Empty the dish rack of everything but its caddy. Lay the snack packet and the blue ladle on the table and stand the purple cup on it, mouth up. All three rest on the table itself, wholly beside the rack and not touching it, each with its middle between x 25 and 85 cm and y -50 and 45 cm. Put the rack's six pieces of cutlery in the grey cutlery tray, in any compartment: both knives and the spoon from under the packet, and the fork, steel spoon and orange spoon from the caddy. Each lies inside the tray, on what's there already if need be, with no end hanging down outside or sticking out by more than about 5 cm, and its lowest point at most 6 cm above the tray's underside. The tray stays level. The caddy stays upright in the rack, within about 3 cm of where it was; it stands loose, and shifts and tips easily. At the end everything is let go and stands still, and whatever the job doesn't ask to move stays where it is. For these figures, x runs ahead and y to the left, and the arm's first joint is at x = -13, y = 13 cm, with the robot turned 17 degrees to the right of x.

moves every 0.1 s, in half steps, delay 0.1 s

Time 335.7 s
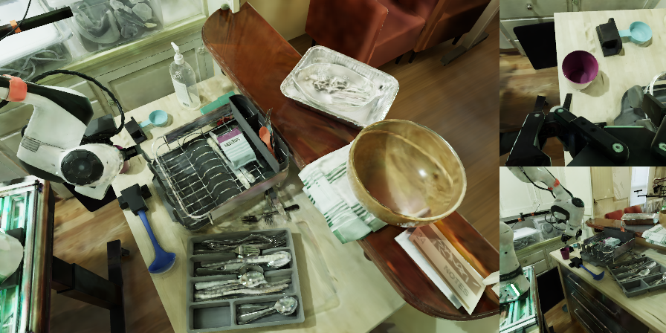C560 R404701373481580556591493540085e332572307

R588454507473502487500
R568482503477502493500
R577500508478502495500
R587512509477502495500
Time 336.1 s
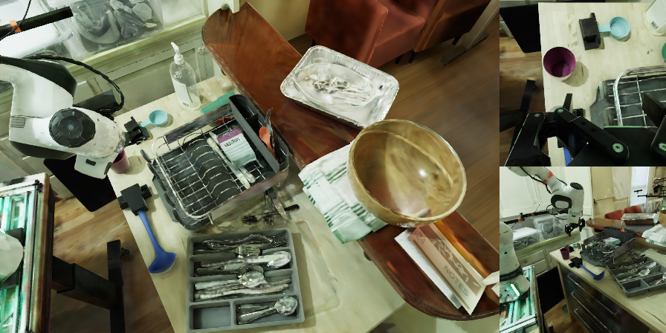C560 R413691374490587549590488541085e327571304

R603518512475502494500
R585520510478502497500
R590524514478500495500
R596526514477500495500
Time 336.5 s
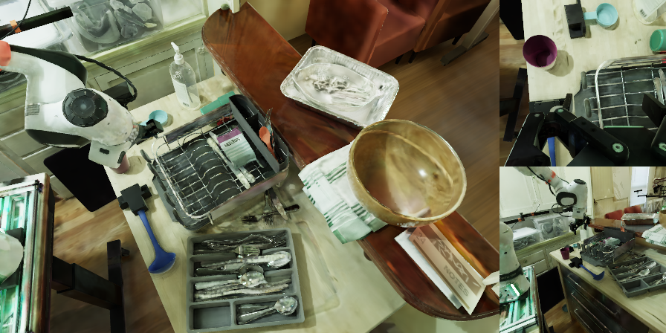C560 R424690376495590543590486541085e332572309

R608524516475500492500
R586522513478502495500
R590524514478502495500
R596526514477502495500
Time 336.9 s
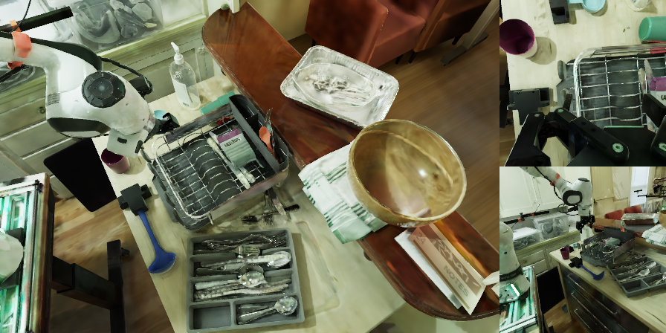C560 R435690379500593536589484543085e339574315

R608524516475502492500
R588524514478502495500
R592526515478502495500
R598528517477502493500
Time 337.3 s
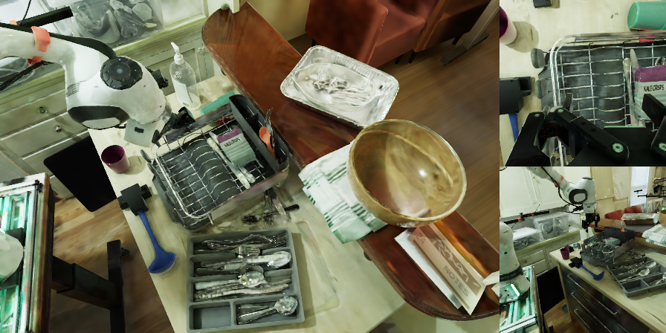C560 R447690381505596529588482544085e345577321

R608526518475502492500
R588526514478502495500
R589536516478502495500
R594542515478502495500
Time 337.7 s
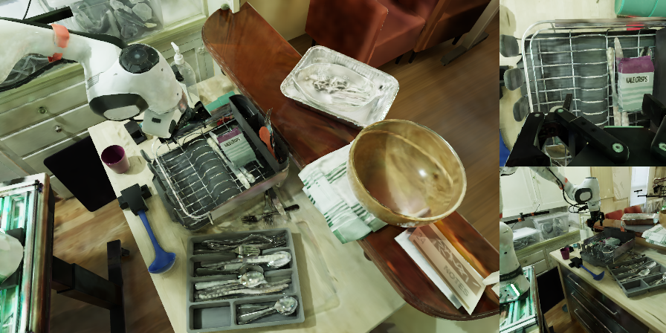C560 R458691384510597522587480546085e351580327

R604548517477502493500
R585544510478502495500
R579562511480502498500
R574576511482502498500
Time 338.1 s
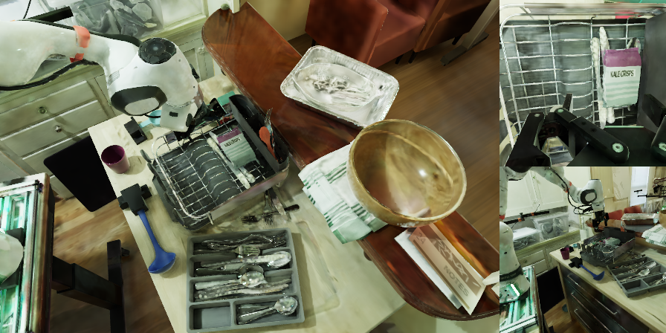C560 R468694387515597517586479547085e357586333

R572586512484502499500
R563576508485502500500
R555574505487502500500
R547568505489502501500
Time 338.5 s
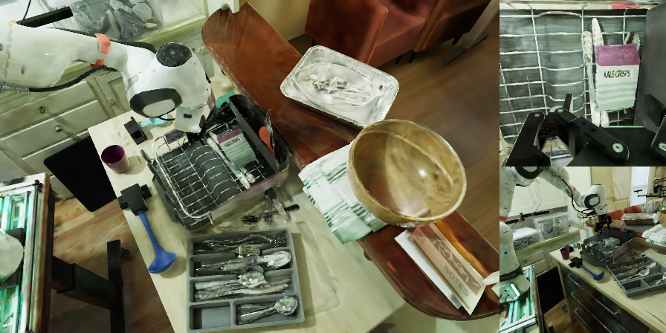C560 R475702389516598513585480548085e364592338

R539564504491502501500
R534560505493502502500
R530556503493502502500
R526550504495504503500
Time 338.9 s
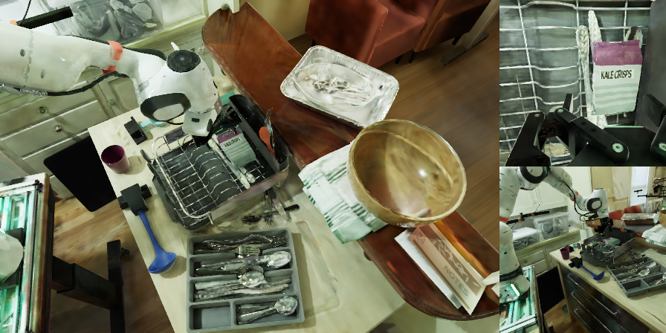C560 R479708390516598511585480548085e367597341

R524546504
R522544505
R520544504
R519544506
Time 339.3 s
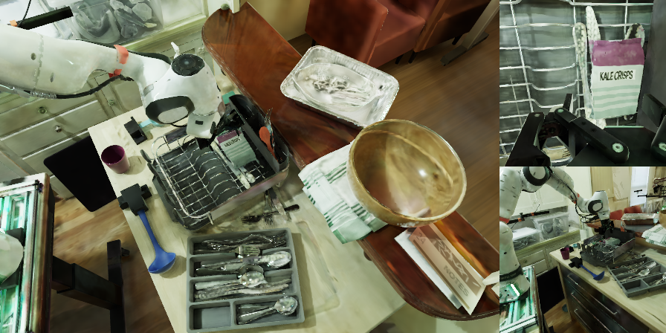C560 R480711390517598510585480548085e369600342

R515538505
R514534502
R512528502
R512526502
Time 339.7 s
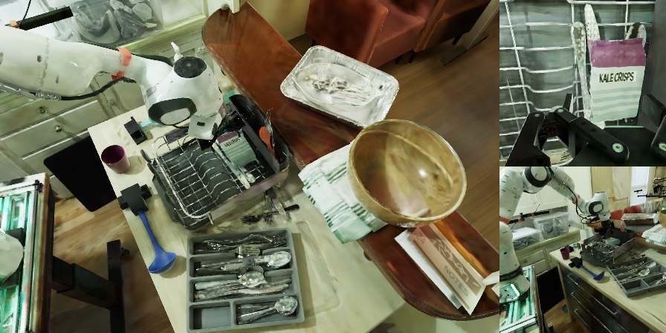C560 R481713391517598510585480548085e370601343

R512526502
R510526501
R508524501
R504518499
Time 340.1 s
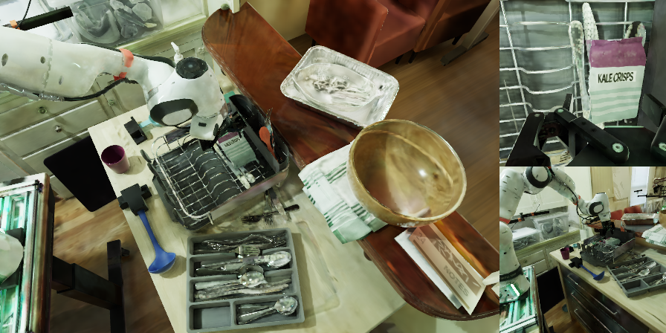C560 R482715391517598510586481548085e371602343

R502508501
hold
R496494499
R494494498
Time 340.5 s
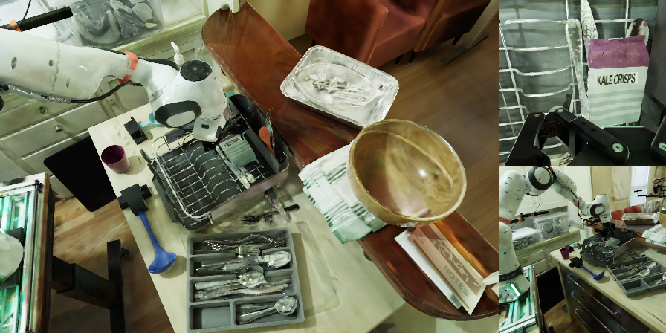C560 R483717391516598509586482547085e373605344

R495496496
R495498496
R495498496
R495498496
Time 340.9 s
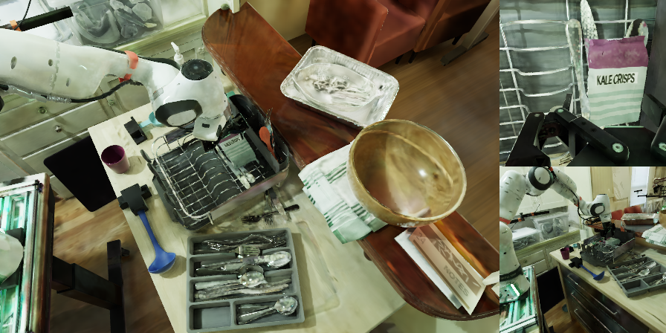C560 R483717391515598509586482547085e373605344

R495498496
R495498496
R495498496
R495498496
R495498496
R495498496
R495498496
R497498497
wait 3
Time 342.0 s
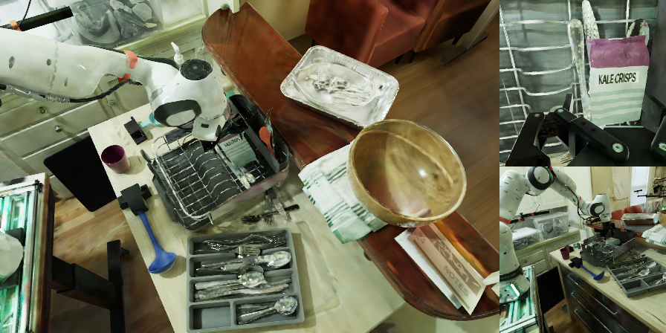C560 R483716391515598509587482547085e372604344

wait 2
R509518505498496499500
R518536510498494499500
R518546510500494500500
R522554509
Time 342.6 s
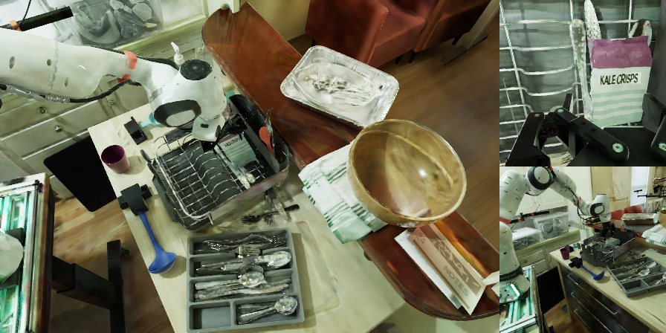C560 R482718391515599508586483548085e373604344

R528552511
R534548513501496496500
R535534515502496494500
R535524515502496494500
